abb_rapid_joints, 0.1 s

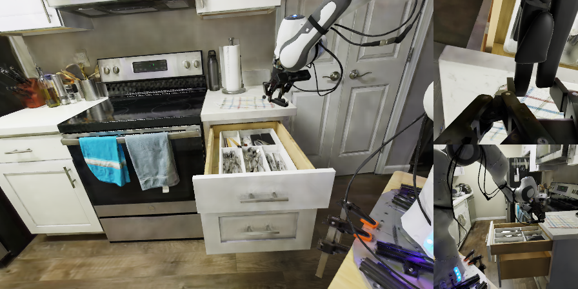R joints -39 14 18 -122 -21 157 28, 621 -235 66, 32 -21 -92, 51 86 -2, 45. Camera 68 607 326, 69 -58 -44, -67 -74 -7
MoveAbsJ [-38.8,13.9,18.5,-121.8,-21.4,156.8,27.9], vmax, fine, tool0;
g_MoveTo 44.9;

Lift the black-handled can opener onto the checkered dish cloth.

MoveAbsJ [-40.2,24.1,15.3,-107.0,-20.9,152.9,27.0], vmax, fine, tool0;
g_MoveTo 5.4;
